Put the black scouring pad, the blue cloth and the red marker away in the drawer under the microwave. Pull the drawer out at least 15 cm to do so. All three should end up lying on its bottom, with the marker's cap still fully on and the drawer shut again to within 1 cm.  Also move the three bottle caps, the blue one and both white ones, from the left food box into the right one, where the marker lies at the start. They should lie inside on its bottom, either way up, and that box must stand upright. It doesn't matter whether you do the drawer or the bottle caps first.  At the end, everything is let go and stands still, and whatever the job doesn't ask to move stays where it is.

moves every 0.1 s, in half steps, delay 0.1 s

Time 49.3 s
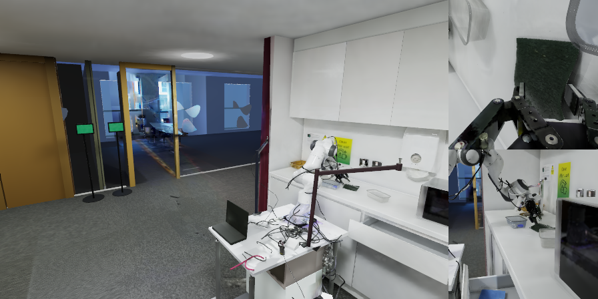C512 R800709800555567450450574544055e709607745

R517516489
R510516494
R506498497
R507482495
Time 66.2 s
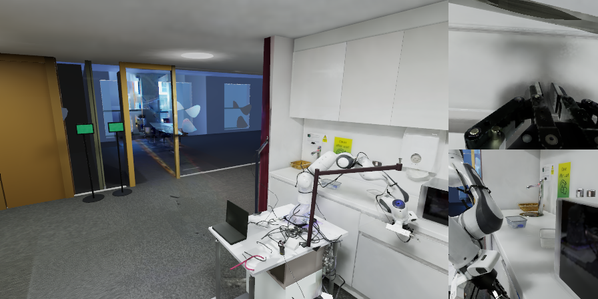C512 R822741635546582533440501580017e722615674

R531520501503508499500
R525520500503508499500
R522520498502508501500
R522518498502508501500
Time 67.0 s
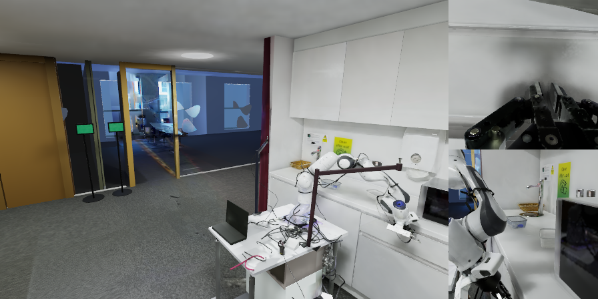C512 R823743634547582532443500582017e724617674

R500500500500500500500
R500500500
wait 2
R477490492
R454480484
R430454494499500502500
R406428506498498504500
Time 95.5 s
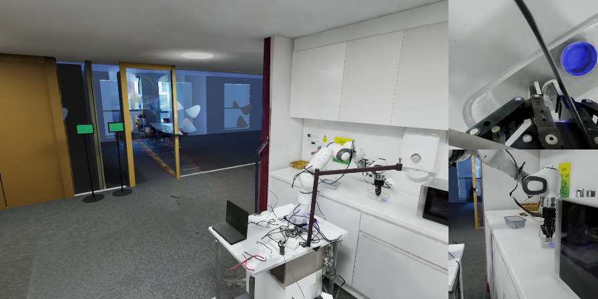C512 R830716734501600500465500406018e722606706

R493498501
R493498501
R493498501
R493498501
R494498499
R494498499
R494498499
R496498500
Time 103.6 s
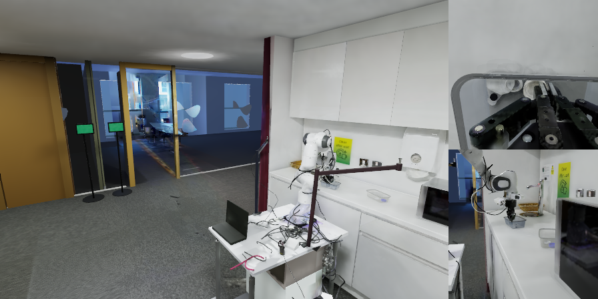C512 R751715799500600500432500573006e684586724

R508360502
R535352478
R562362452
R602404417
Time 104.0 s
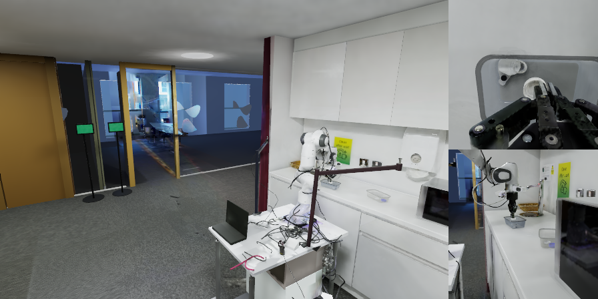C512 R756699797502600499433502574006e680585722

R631442393503496506495
R648470382504496509495
R655484382502496508495
R660490386502494508495
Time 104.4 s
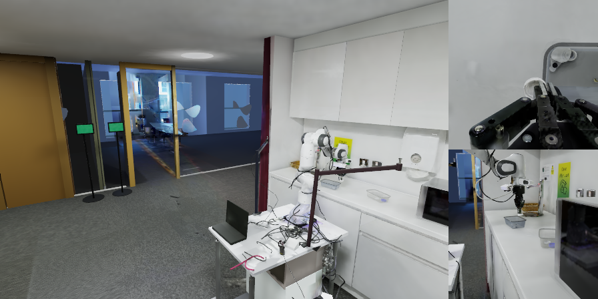C512 R777693779503600500434502575006e682585718

R662492390501494507495
R665490394501494507495
R667488393501494507495
R672488393501494507495
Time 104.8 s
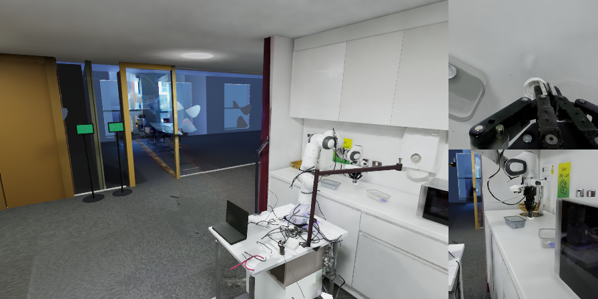C512 R801693760502600500434502575006e696589716

R675488392502492508495
R659510404503492506495
R642532418503494506495
R597564451502494505495
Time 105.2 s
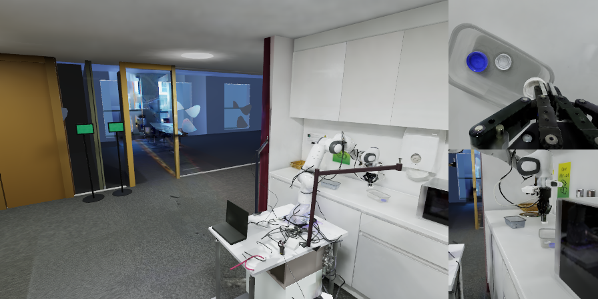C512 R826697741501600500434501575006e712598713

R560584478502494505495
R532580499502492505495
R521568507502492501495
R517542507503494499495
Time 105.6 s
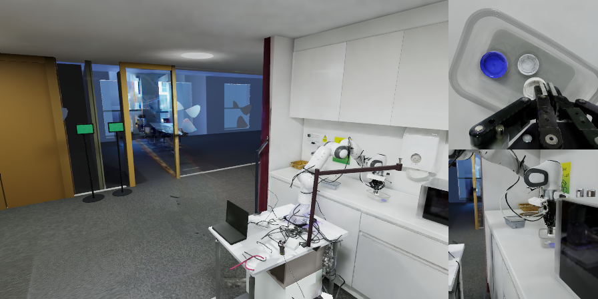C512 R829711739499600500434499575006e720604712

R515526506501494498495
R511512504
R510514503
R508514502
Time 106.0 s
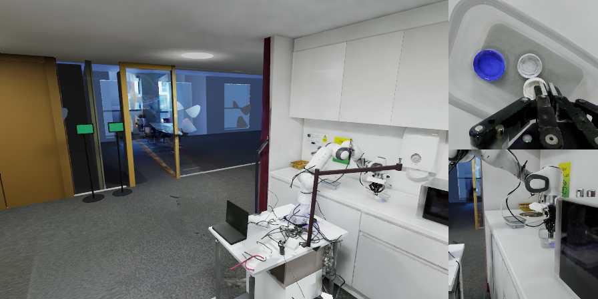C512 R830715740499600500433499574006e722606712

R507508499
R507498499500496500514
R507498499500496500512
R507498499500496500511
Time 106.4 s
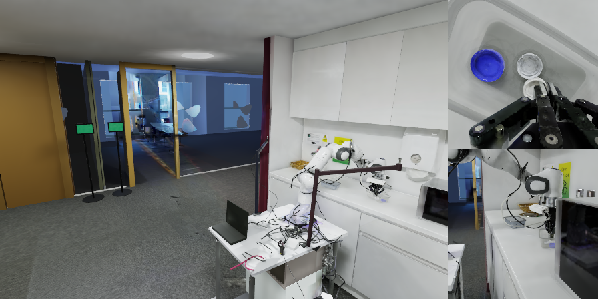C512 R830716740499600500433499574015e723607712

R508498498
R508498498
R508498498
R504498500
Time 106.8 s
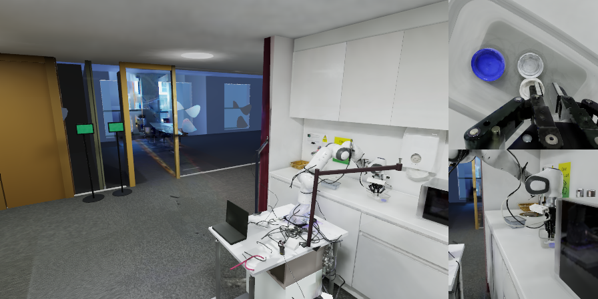C512 R831716740500600500432500573018e723607712

hold
hold
hold
hold
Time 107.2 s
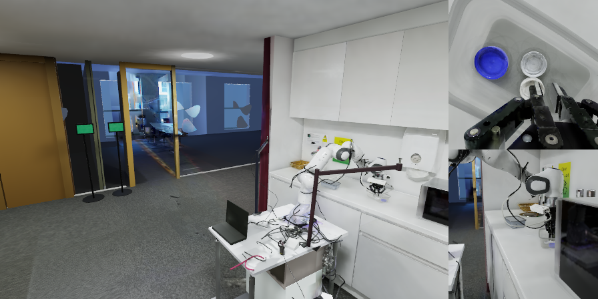C512 R832716740500600500432500573018e723607712

hold
R496498503
R496498503
R496498503
R496498503
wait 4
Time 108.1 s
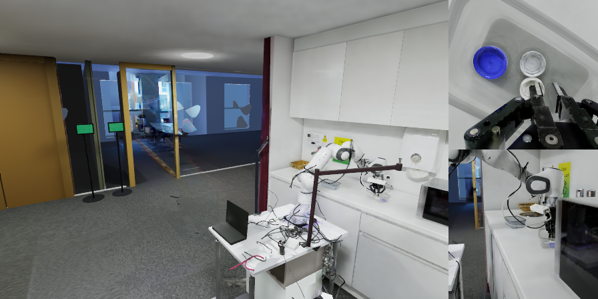C512 R831716740499600500432500573018e724607712

hold
hold
R500474500
R500450500
R501408498
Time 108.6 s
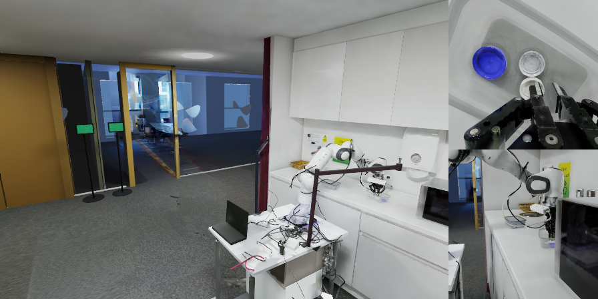C512 R831715740499600500432499573018e723607712

R498374499
R484352496501500498540
R470344493501500498540
R445352484499500497540
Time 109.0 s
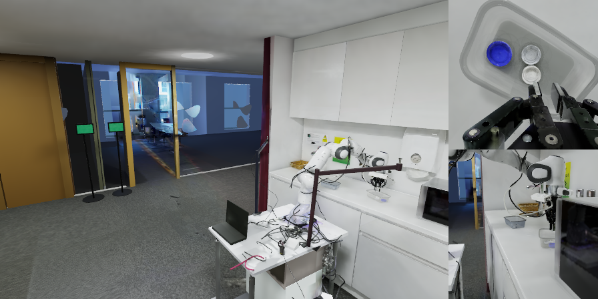C512 R831697740498600501432498573029e719603712

R427362476499500497540
R424390472498500499540
R423416470498500499540
R441452475498500499532
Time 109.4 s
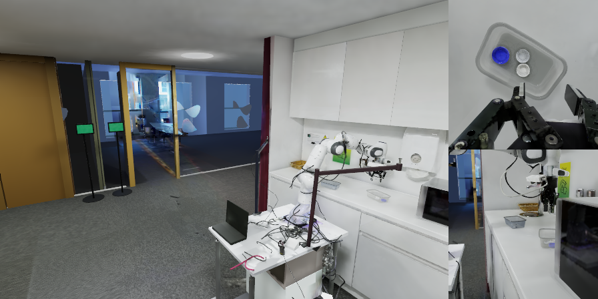C512 R824677739499600501432499573064e710596712

R459480480498500499523
R472498485498500499515
R478504486500500500506
R483504486
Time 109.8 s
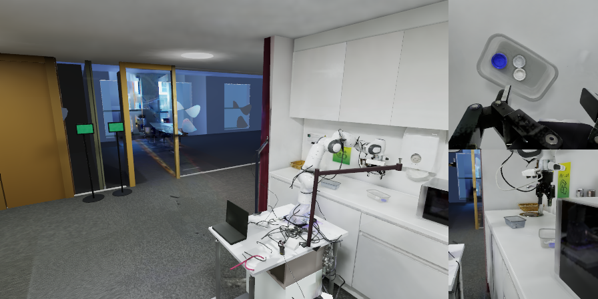C512 R821675738498600501431498573087e706593712

R484500487
R488498489
R493496496
R497496501
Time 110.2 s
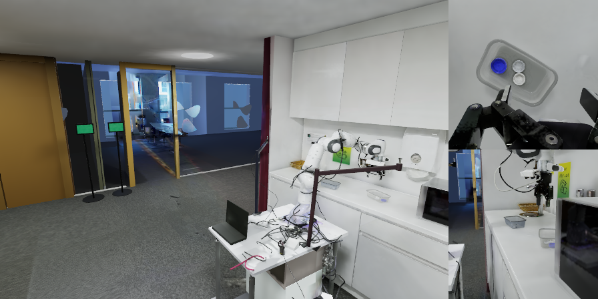C512 R819675736498600500432498573087e704592711

hold
hold
R504502502
R504502500
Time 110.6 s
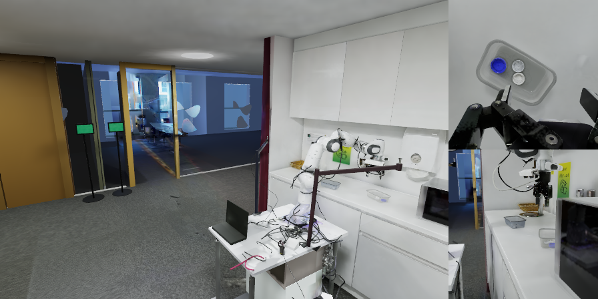C512 R818675736499600501431499573087e703592711

R504502500
R504502500
R504502500
hold
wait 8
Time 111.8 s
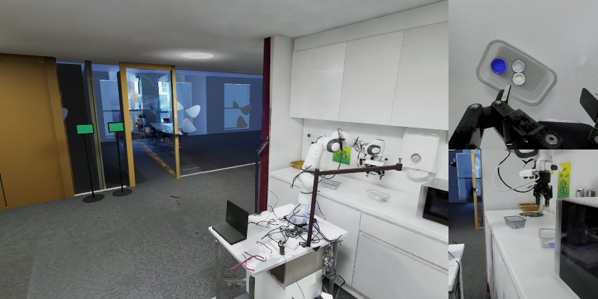C512 R819675736499600501431499573087e703592711

R504498502
R502496501
R502496501
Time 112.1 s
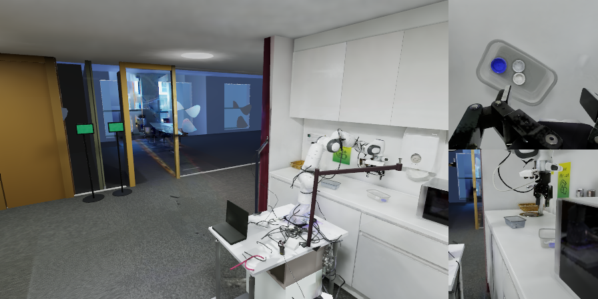C512 R819675736499600501431499573087e703592711

done
